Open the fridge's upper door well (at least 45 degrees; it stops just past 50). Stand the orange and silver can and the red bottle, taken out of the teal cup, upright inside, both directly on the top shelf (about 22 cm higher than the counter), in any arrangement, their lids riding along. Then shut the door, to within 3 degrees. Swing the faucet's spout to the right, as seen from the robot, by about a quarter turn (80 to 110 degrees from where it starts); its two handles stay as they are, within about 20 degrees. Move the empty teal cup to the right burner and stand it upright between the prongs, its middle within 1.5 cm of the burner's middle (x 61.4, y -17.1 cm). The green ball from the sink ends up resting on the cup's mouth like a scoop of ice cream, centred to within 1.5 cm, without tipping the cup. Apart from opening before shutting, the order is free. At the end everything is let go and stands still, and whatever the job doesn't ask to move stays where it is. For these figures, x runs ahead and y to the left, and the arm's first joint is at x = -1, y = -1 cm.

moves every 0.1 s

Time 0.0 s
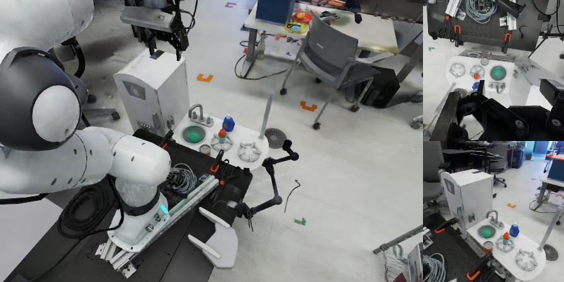C552 R464616422497600502404497528088e431554306

R498504505500501500460
R495508509500501500460
R490516520499502500460
R485523530499504500460
R485522529499504501460
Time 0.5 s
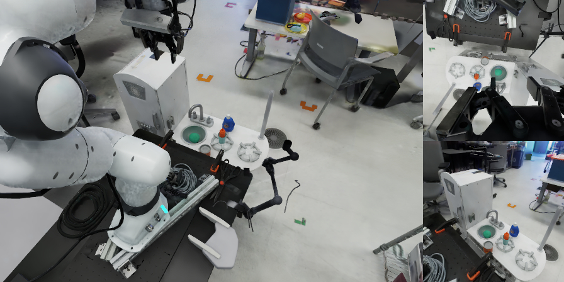C552 R462620426498600500404498530049e432553310

R483525533499505501460
R482525535499505502460
R480526539500505502466
R483519532500504502476
R482519534500505502486
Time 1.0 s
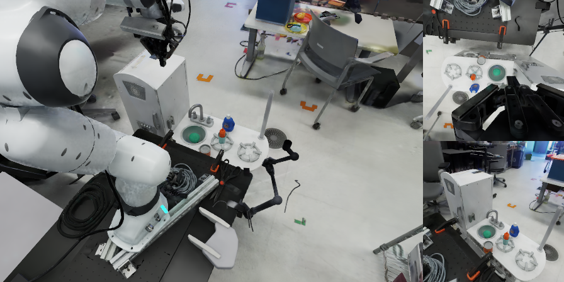C552 R457631436498600498406498534002e434550320

R481519537499505502500
R479521541499506502500
R482517535499505502500
R481519536499505502500
R481520538499505502500
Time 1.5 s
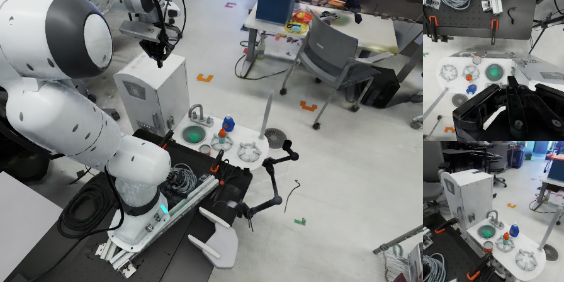C552 R452639446497600497408499538000e437548331

R480522542500505502500
R483517535500504501500
R484519536499504501500
R484520538499505500500
R483523542499505500500
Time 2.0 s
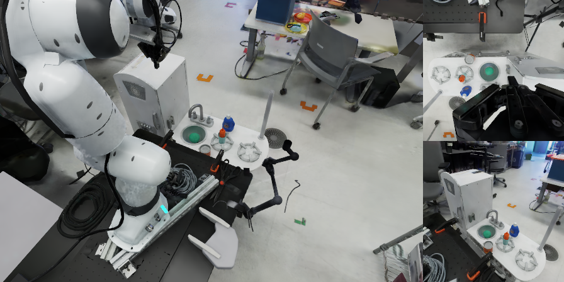C552 R446647456495600496410497543000e441548344

R487518535499504499500
R487520537499504499500
R487521539499505499500
R484524542499505499500
R487519536499504499500
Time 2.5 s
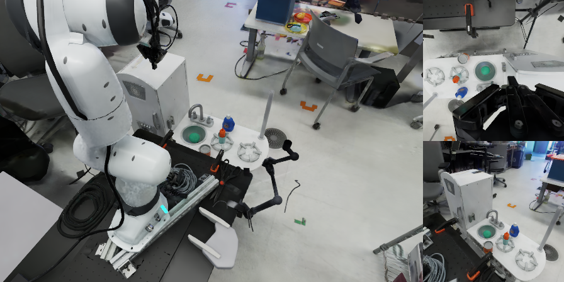C552 R441656467495600494412498547000e445550357

R486521537499504499500
R486522539499504499500
R484524543499505499500
R487519536499504499500
R487523536499504499500
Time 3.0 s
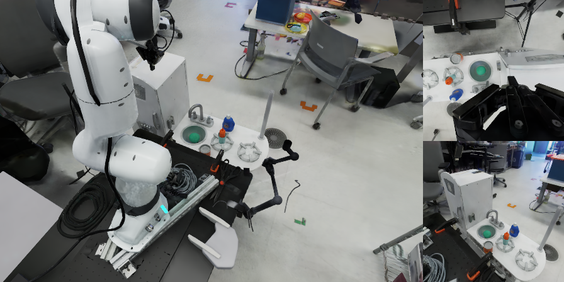C552 R435665477494600492414499551000e448555371

R487526537499504499500
R485530539499504499500
R485537536500504499500
R486542532500503499500
R490541527
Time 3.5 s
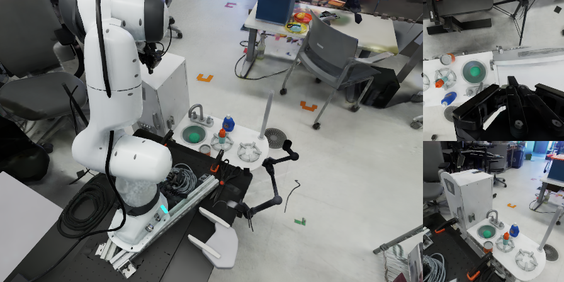C552 R430677486493599491416499554000e450563384

R493542520
R495543515
R497535510
R499527507
R499515504
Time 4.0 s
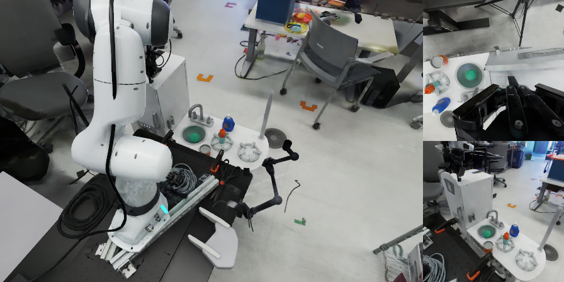C552 R427692489492599490416499554000e451569392

R500505502501502498500
R497500494501504498500
R494498486501506498500
R488498473501511498500
R484496462501516498500
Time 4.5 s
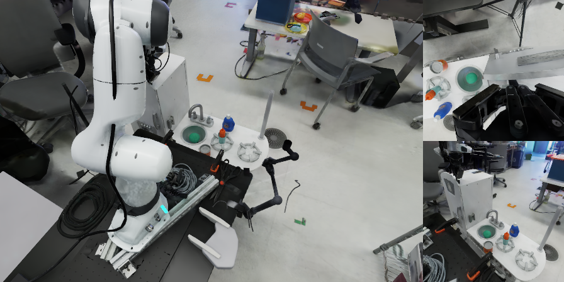C552 R425694487492599490418500558000e450569392

R479493454502521498500
R500500500500500500500
R500500500500500500500
R502500504
R502500504
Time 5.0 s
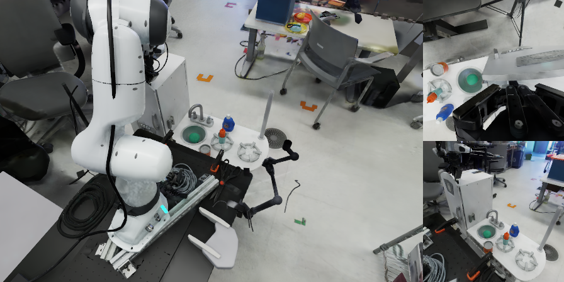C552 R424694486493599491420500560000e450568391

R502500504
R503498504
R502496504
R501493502
R500490499
R499489495
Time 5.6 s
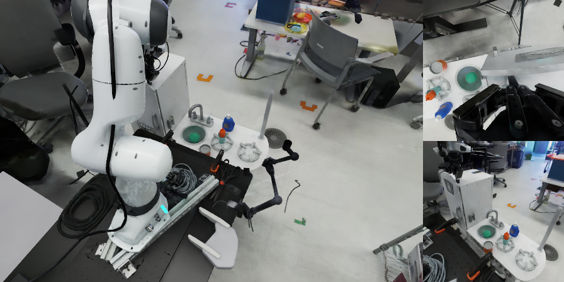C552 R425694487492599492420499560000e450568391

R497487490499501499500
R495488484499504499500
R492488478499506499500
R487490469499511499500
R483491463499514499500
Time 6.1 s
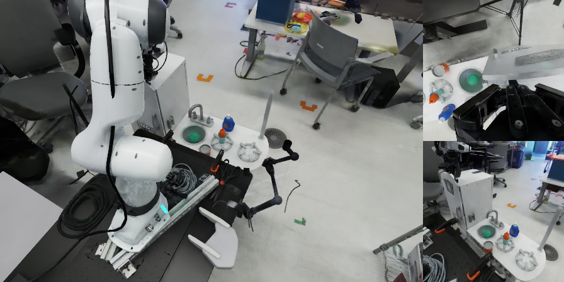C552 R424693484493599491422500563000e449567389

R478492458500519499500
R474493454501522500500
R470494452501524500500
R467494450501526499500
R475494460501520499500
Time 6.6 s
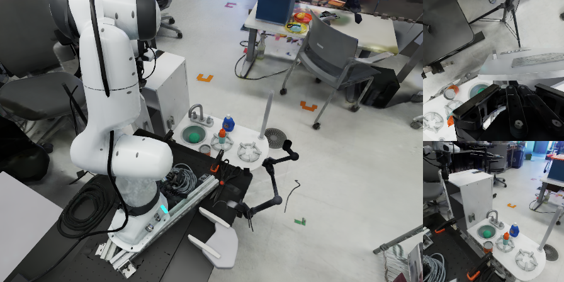C552 R414693472491599492440501580000e445561382

R473494462501521499500
R470494463502523500500
R476495469502520500500
R473495470502520500500
R473495472501519500500
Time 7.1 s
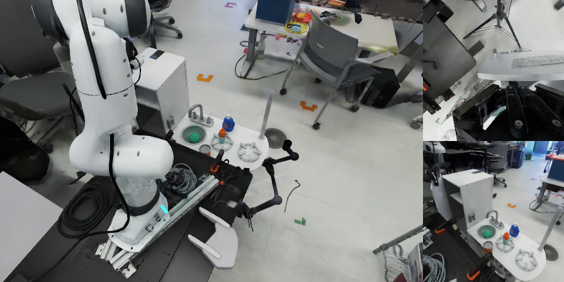C552 R404693463490599494459501591000e441558377

R473495474501519500500
R479495479501514500500
R482495481501513500500
R485496484501512500500
R486496485501512500500
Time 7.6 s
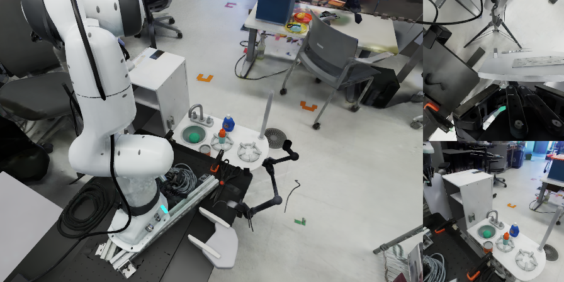C552 R397693459490599496473502596000e439557374

R486496486501510501500
R487496486502509501500
R490495487502508501500
R491495487502508500500
R490495488501508500500
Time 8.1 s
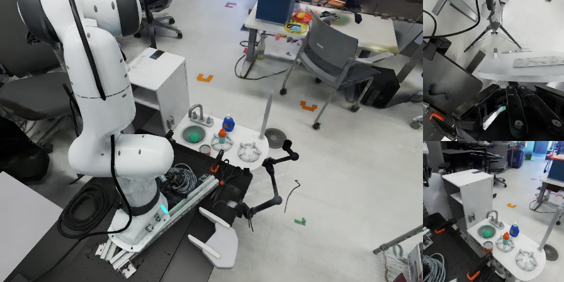C552 R393693457490599497480501598000e438556374

R490495488501508500500
R492495489501506500500
R495495490501505500500
R497495491501504500500
R498495492502503500500
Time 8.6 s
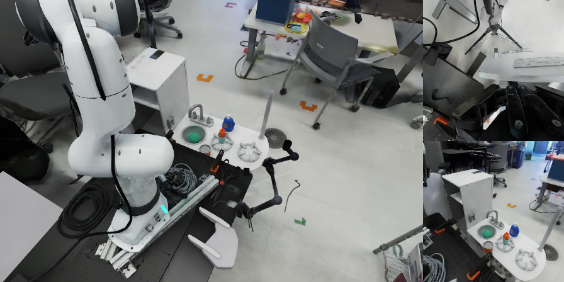C552 R391693456490599497483502599000e437556373

R498495492502503501500
R498495492502503501500
R498495492
R499496494
R499497496
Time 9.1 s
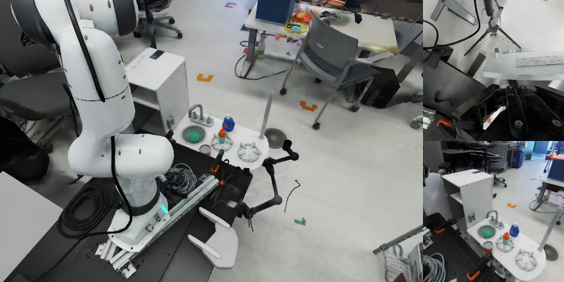C552 R391692454489599499485500599000e437555371

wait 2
R500502502
R500502502
R500502502
R500502502
R500502502
R500502502
R500502502
R500502502
R500502502
R500501502
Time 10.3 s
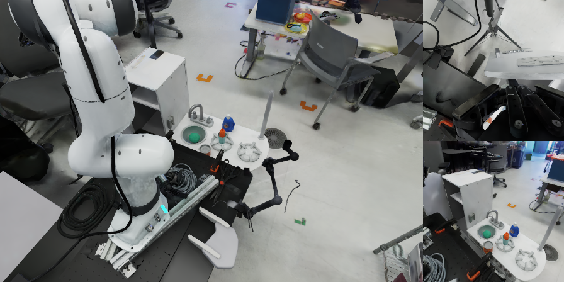C552 R391692454489599499486500599000e437555370

R500501502
R500500502
R500499503
R500499503
R500499502
hold
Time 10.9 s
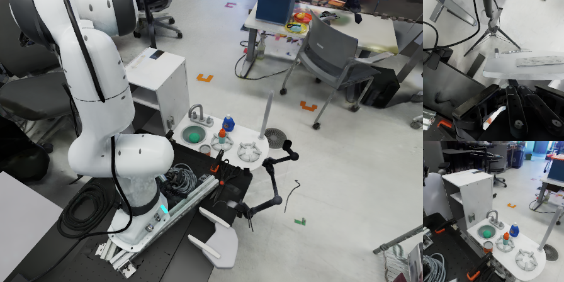C552 R391692454489599499486499599000e437555370

hold
hold
hold
R508500498499499498540
R515500497500500496540
R529500494500500492540
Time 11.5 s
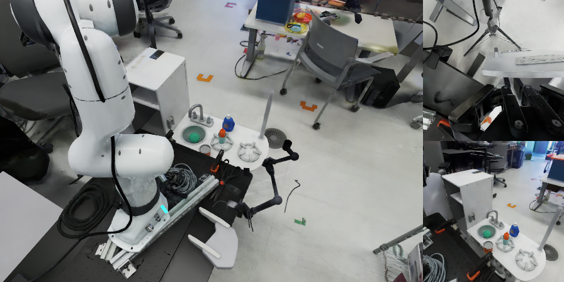C552 R392692455489599499486499599017e437555371

R542500491500500489540
R540499488500500489540
R544497485501501488540
R548495482501501487539
R553493480502502485529
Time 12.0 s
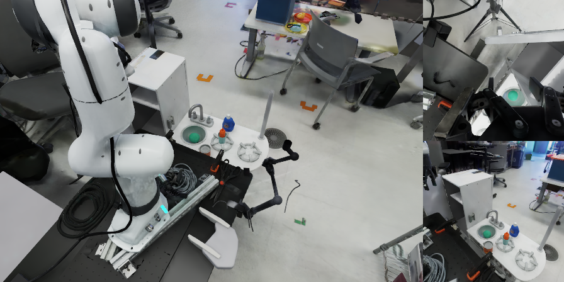C552 R406694454500600499486501599065e438554369

R544493482502502488520
R544492482502502487510
R547493481502501487500
R552493481502501485500
R543494483502502488500
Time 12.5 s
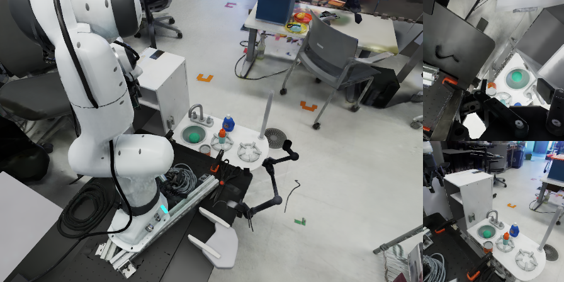C552 R421693451513599501486501599080e440553365

R544495483502503488500
R546497484502503488500
R551498483501503487500
R540498485501503489500
R540501486501504490500
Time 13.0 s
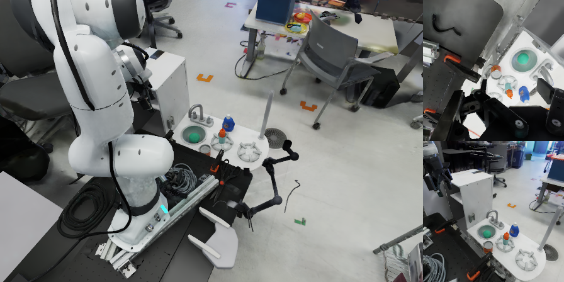C552 R436695449524597501490502599080e442552364

R541504488501505489500
R547508488501506488500
R537507490501505491500
R536512491501506492500
R537516493500508492500
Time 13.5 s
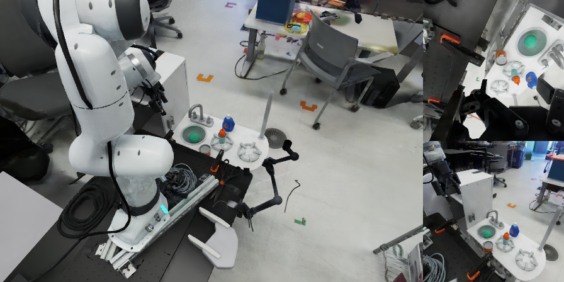C552 R451697447534594499497502600080e444553366

R542520494500509491500
R534517496500507492500
R535518499500507492500
R536518501500507491500
R541520501500508490500
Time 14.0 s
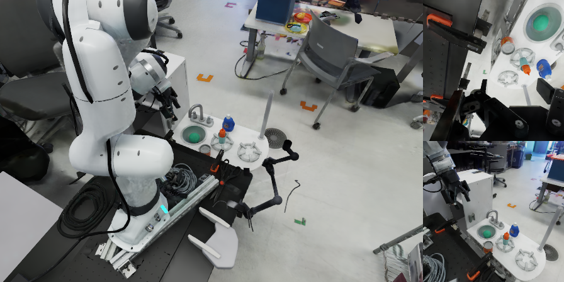C552 R464704445541591494507503600080e447556372

R534517501501507492500
R535518502501507492500
R537519502501508491500
R542520502500508491500
R534517502500506492500
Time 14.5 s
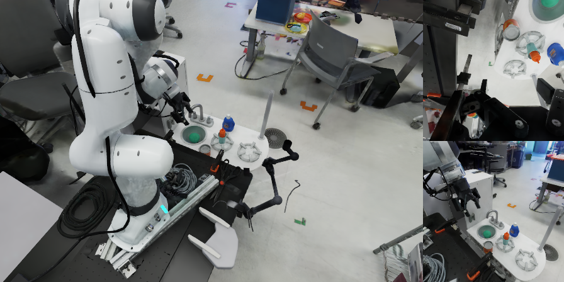C552 R478711444547588489517503598080e449560381

R534520503500507492500
R534523503500509491500
R536525504500510490500
R533533505499512490500
R529539507499514491500
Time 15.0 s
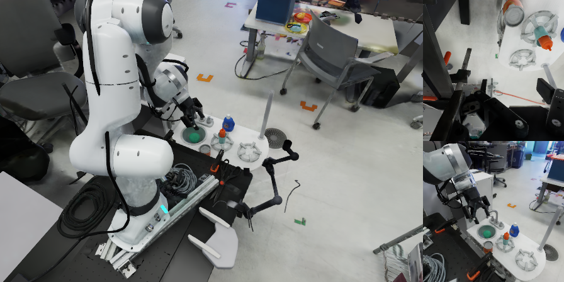C552 R490720444552583481531503595080e452568390

R523538508499513492500
R515543509499515493500
R509546509498517493500
R505544509498517494500e491548537
R503547510498518494500e489553536
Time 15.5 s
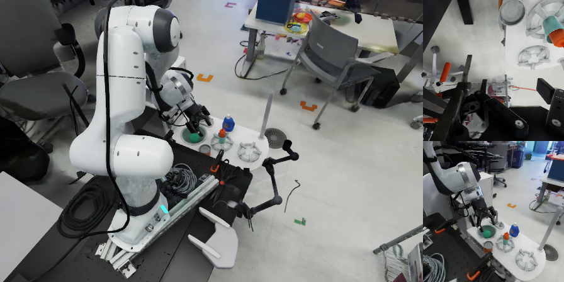C552 R495735445552580469549503587080e453583403

R502548511498518494500
R502545511498517493500
R500547511498515493500
R499548511498514494500e486558524
R496546510499513495500e483557521
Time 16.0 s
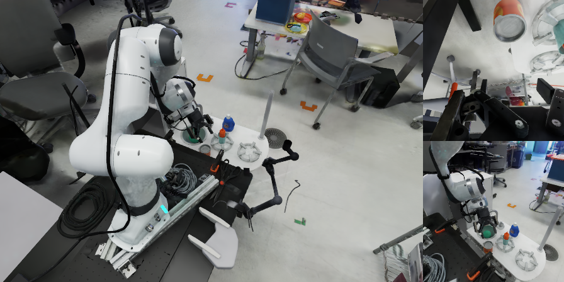C552 R496752447547577456566503575080e452601413

R497533509499509495500
R496527509499506496500
R495522508499504497500
R495519507500504497500e484527506
R496516505500504497500e482524505
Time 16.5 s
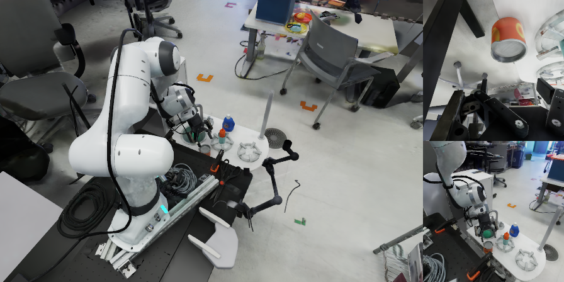C552 R494764448544576452572502569080e449613417

R496514505499503497500
R496510505
R497509505
R498507503
R498506502e484512501
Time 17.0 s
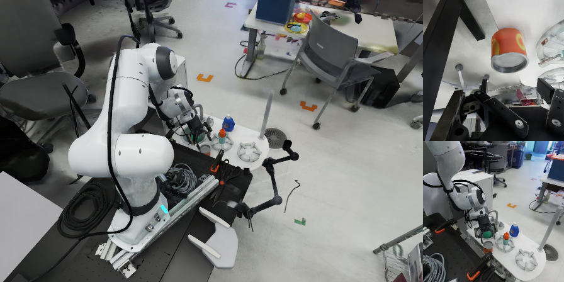C552 R493769449544576452574501568080e446619418

R497506502499501499500e482512501
R497504503
R497502504
R498501503
R500499502
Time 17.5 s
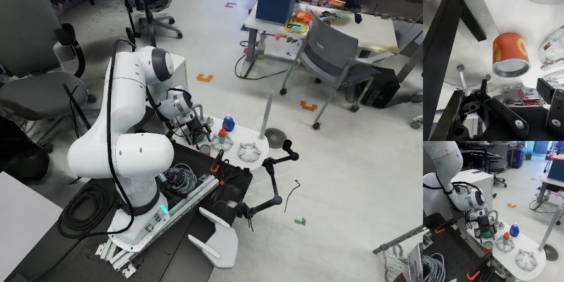C552 R492771450543576451574501567080e442622418

R501498502
R500498501
R499498501
hold
hold
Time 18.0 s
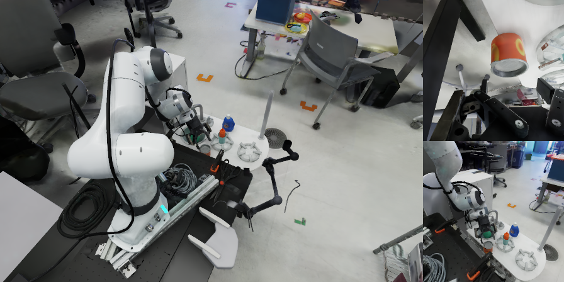C552 R492770450544575451574500568080e442622418

hold
hold
hold
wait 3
R500503500
R500506500
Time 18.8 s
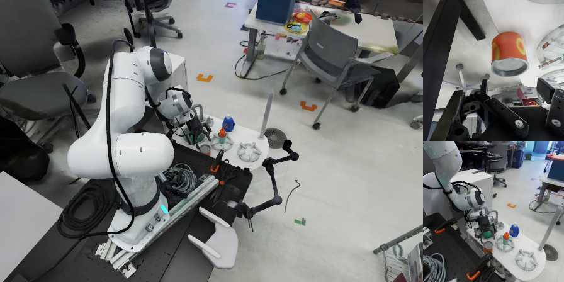C552 R492770450544575451574501567080e441623418

R499513501
R499520501
R499527502e495529501
R499533503e495535500
R500533504
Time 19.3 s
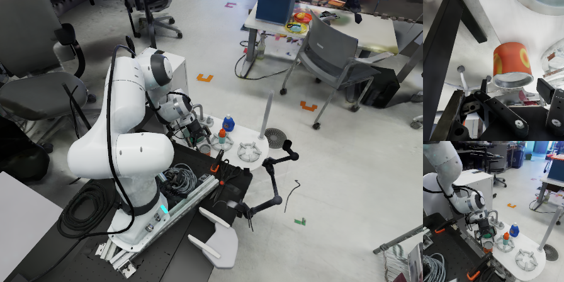C552 R492777450543575450575502567080e441629418

R501531505
R501524505
R502517505
R502509505
R502504504
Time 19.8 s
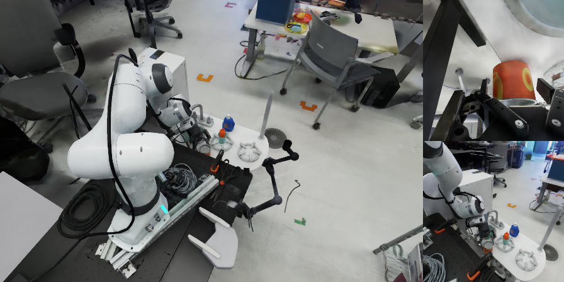C552 R491785450544575451574501568080e441637418

R501501503
R501500502
hold
hold
R501501499500500500460
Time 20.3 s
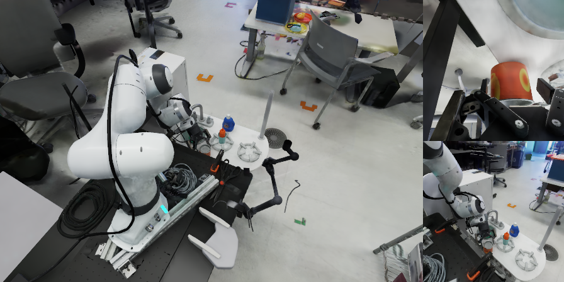C552 R492785451544575451574501568079e441638418

R500501499500500500460
R500501499500500500460
R500500500500500500460
R500500500500500500460
R500500500500500500460
